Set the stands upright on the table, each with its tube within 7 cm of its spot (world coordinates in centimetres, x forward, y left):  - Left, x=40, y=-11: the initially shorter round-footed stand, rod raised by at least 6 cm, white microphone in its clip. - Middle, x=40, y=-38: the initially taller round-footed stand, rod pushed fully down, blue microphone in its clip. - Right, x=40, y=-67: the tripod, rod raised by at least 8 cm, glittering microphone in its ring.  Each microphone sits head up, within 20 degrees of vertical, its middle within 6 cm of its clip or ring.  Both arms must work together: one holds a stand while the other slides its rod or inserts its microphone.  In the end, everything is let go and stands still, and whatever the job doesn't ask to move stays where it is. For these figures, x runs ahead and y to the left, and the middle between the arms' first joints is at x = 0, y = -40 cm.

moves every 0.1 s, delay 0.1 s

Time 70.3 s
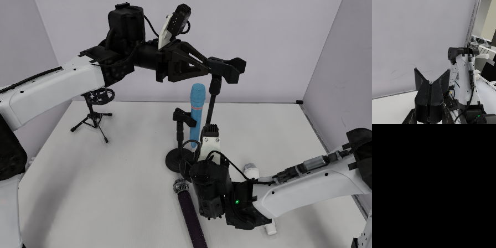C540 R509615366496508600401490497016 L511557365593502464464491407029

R504546497494498486490
R504545497494498486490
R504545497494498486490
R504545497494498486490
R504545497494498486490
R504544497494498486490
R505544497494498486490
R505535499496500490490 L500500500505501497490
R506525500497501494490 L501501500510503494490
R506516502498503498490 L501501500510503494490
R506508503499504502490 L501501500509502495490
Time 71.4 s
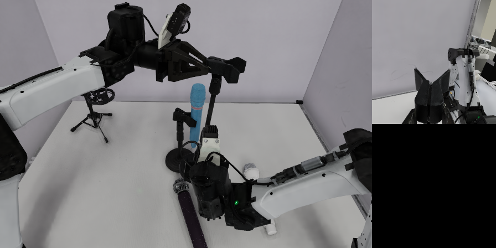C540 R509615366496508600400491497016 L511557365593502463464492407029

R505509502499503502520 L501501500509501496490
R504510501499502502520 L501501501509501496490
R503510501499502502519 L501502501508501496490
R503510501 L502506502504500499490
R501510501 L503510502
